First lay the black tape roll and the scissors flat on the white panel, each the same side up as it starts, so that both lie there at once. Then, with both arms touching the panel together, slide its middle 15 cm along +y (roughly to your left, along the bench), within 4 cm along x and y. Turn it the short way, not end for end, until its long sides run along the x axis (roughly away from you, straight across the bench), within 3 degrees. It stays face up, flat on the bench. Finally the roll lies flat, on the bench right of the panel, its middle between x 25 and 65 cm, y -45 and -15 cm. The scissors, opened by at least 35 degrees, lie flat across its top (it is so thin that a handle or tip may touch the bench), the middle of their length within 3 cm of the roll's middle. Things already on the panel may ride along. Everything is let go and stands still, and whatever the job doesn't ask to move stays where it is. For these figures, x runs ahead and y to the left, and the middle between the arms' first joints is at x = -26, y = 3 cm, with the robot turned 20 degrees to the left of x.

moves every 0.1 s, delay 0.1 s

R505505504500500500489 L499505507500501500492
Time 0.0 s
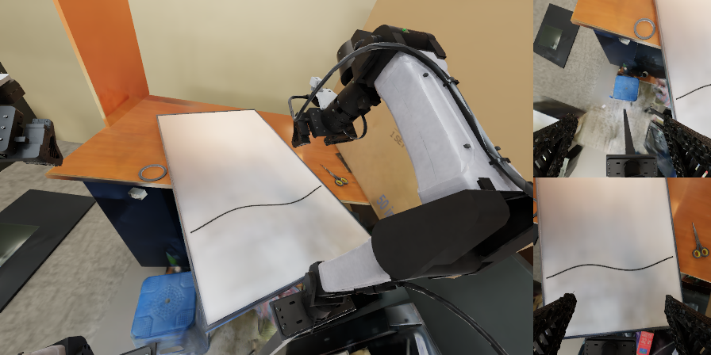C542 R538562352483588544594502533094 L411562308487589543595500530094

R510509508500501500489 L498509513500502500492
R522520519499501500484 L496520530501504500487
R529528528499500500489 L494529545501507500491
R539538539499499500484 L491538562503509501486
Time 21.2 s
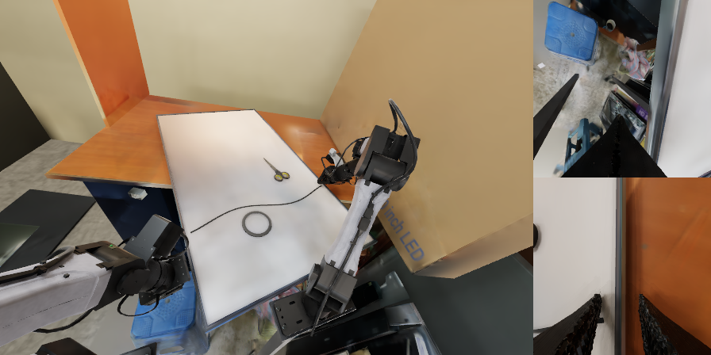C542 R580634398456584533586529542041 L467639294523594526584467543000

R498502499
R498502499
R498502499
R498502499
R498502498
R498502499
R496502498 L502500502
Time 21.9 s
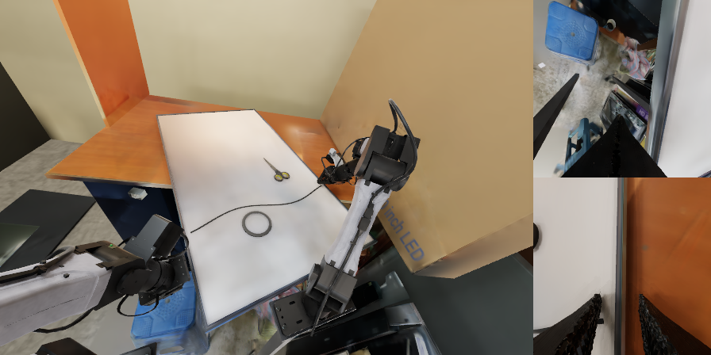C542 R580634398456584533586528543041 L467639294523594526584467543000

R495502497 L504500503
R492502495 L507500506
R489502493 L509501509
R484502491497500501500 L511502509500500500500
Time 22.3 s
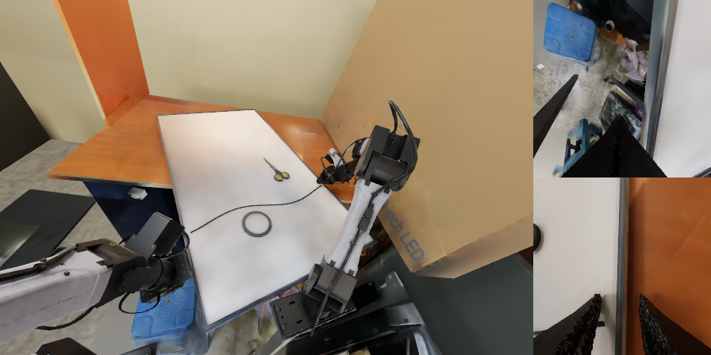C542 R579634399455582535586528544041 L468638295524594526584467543000

R479502489495499503500 L510503508
R465503484491497507500 L512499510502500498500
R453505479489495511500 L515497512503501497500
R443506470487496512500 L505496514504503496500
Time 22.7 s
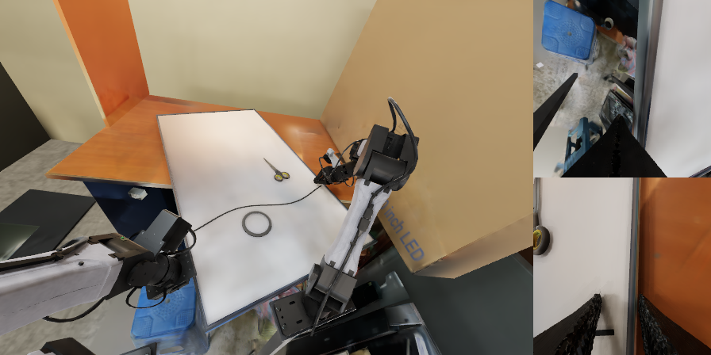C542 R576634398453580536584529545041 L470638297524594525584467542000

R500500500500500500500 L500500500500500500500
R500500500500500500500 L500500500500500500500
R497502498497499501500
R497502497497499501500
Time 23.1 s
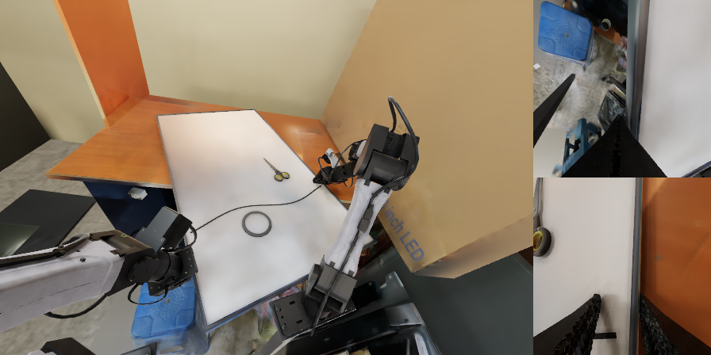C542 R576634399453580538584528546042 L471637298525593526584465542000

R497502497497499501500
R488503494494498503500 L502500501
R480504492492497505500 L504500502501500500500
R463506485487496509500 L504500503502500499500
R447509479482494512500 L504501505
R436509469482496513500 L486501506502503498500
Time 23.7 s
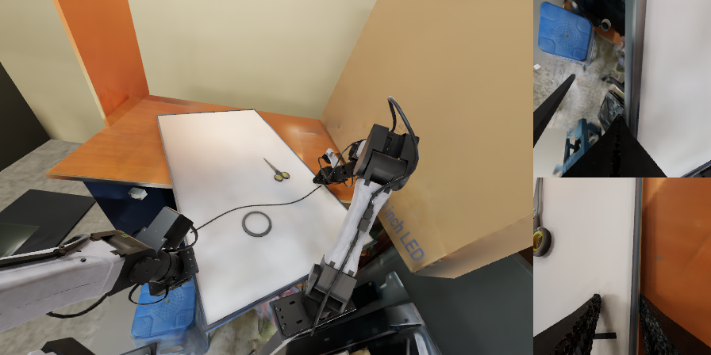C542 R575634399453580538584528546042 L471637298525593526584466542000

R425509459481498514500 L469502508503506498500
R416507450483500515500 L451503508502509498500
R407507440482500516500 L444505502502515499500
R398507431479500520500 L445506497500520499500
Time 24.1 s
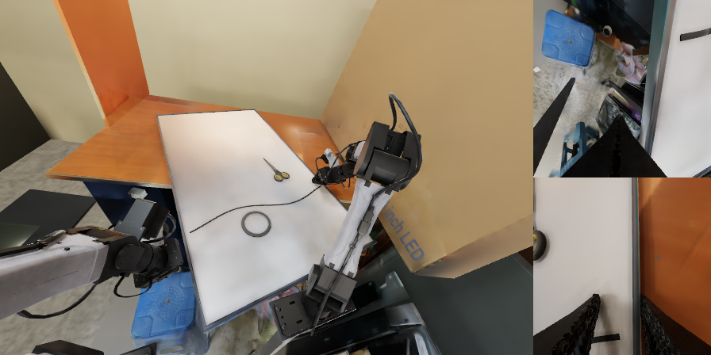C542 R574633398460581544589521541044 L459637302526592529582463543000

R393507426477500524500 L448507496499523499500
R500500500500500500500 L500500500500500500500
R500500500500500500500 L500500500500500500500
R502502506496497505500 L507501497
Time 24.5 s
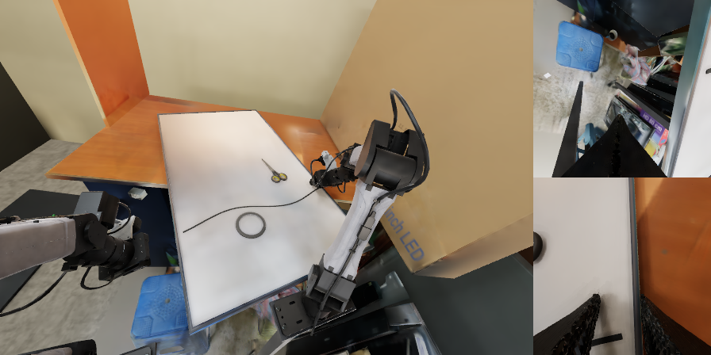C542 R572633396465579549591516539043 L446636304527592528585464537000

R501499498496499503500 L486506497498495500500
R502499497496499502500 L495507496497498500500
R503499496496500501500 L498507496
R503499496496501501500 L498507496
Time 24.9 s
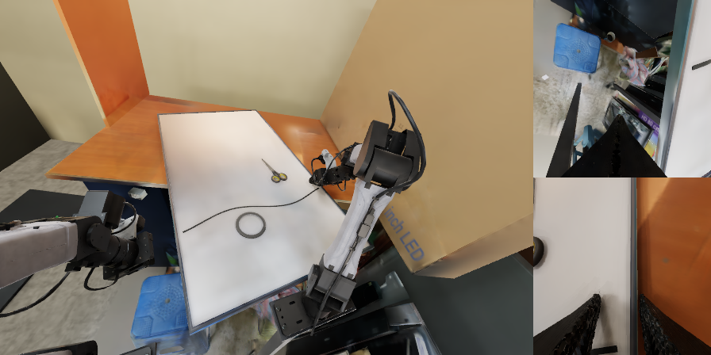C542 R571633398462579549589518541042 L446636305526592529584463539000

R503499496496501501500 L498507496
R503499495496501501500 L498505496
R503499495496501501500 L498503498
R503499496496501501500 L499502498
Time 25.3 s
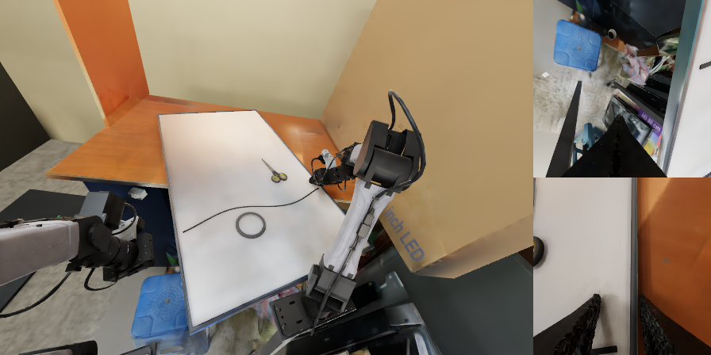C542 R571633398461579548589518541042 L446637304526592528584464540000

R503499496497501501500 L499502498
R501499496 L500502498
R501499496 L500502498
R500499497 L500502498
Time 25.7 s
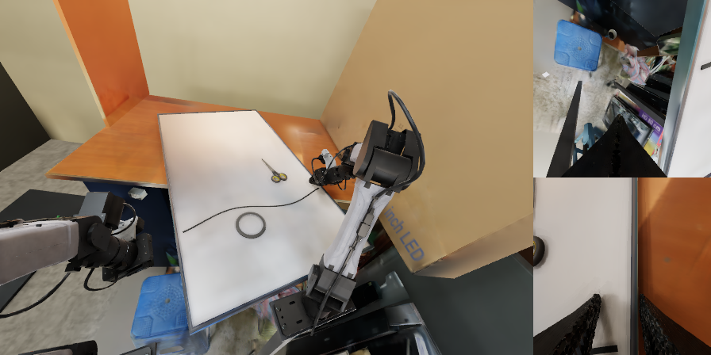C542 R571633398461579547589520541042 L446637304526592528584464540000

R500499497 L500502498
R500499497 L500502498
R500499498 L500502498
R500499498 L500501499
R500499498
R500499498
R500499498
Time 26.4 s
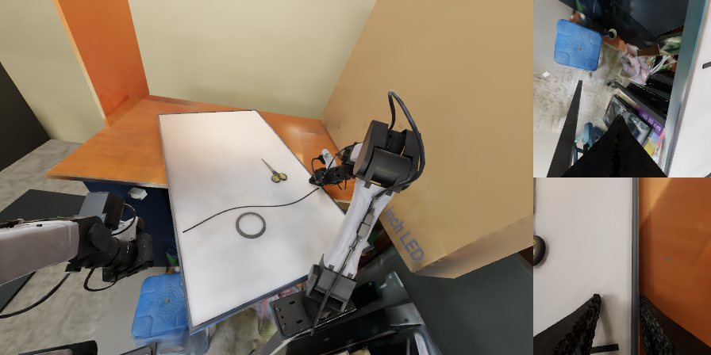C542 R571633397461579546589520541042 L446637304526593527584464540000

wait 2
R501495500501501499500 L503502499
R502491501 L507502498
R507483499501501498489 L515504497499500500500
R511477498500502498489 L522504499499500500500
R518476488494503498482 L527504501
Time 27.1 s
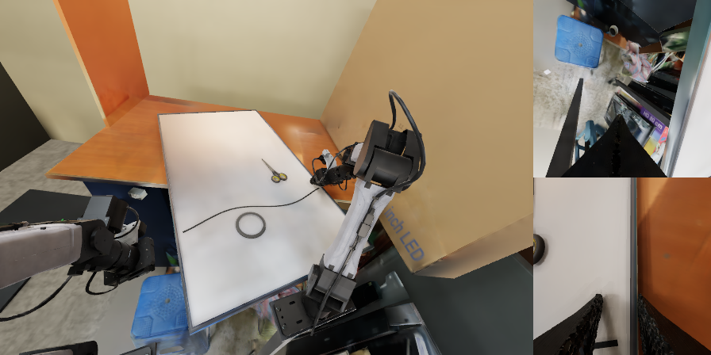C542 R572633396461580545589520540035 L448639302526593524585465540000

R523476481489503498488 L527504502500498501500
R528477474484504498483 L521503503500496501500
R530480472482504498488 L515501504500495500500
R532485474482504497484 L507500505501495500500
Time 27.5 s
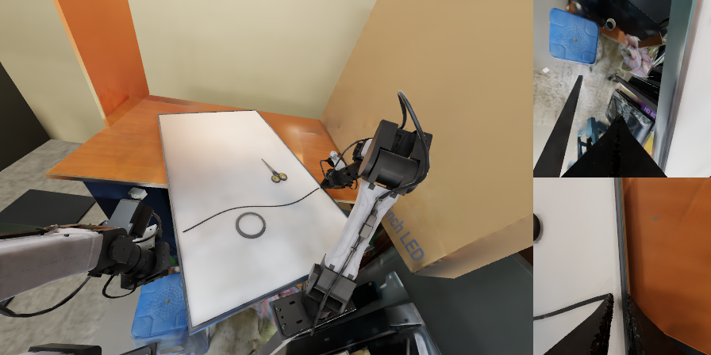C542 R580630387464588531591526531013 L456640300526594522587467537000

R533493473480504497490 L504500504501496500500
R528504476481503498500 L503500504501497500500
R524509480485502498500 L503499503
R516515491492501498500 L503499503
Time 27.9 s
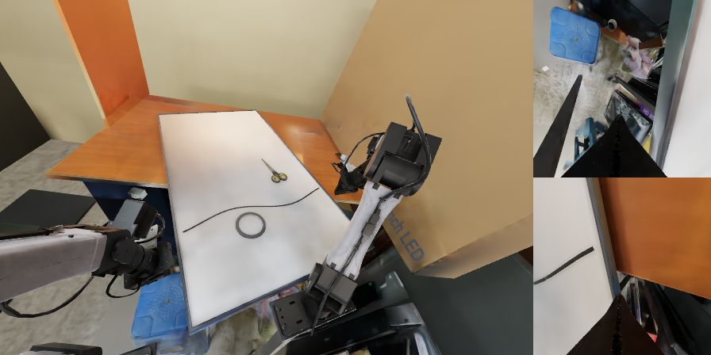C542 R589629376466593511593531519000 L456641300525594522586467540000

R511518501498500498500 L503499503
R509519511503499497500 L502499503
R507520514505499497500 L501499502
R507518516507499497500
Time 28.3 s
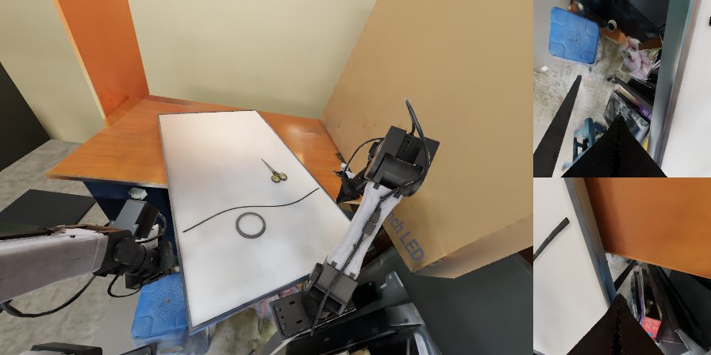C542 R590634371465594501593534515000 L457641301525594523585467541000

R508516518508500497500
R508511519508500497500
R508508519508500497500
R508506519509500497500
